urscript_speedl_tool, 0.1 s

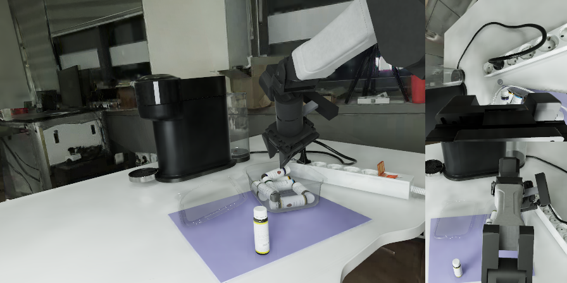R 142 217 687, 16 78 60, 45 48 -75, 38. Camera 294, -2 22 97, 100 9 0

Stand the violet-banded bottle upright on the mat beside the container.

speedl(in_tool([-0.005, 0.013, 0.009, -0.02, -0.02, 0.00]), a=5)
rq_move(126)
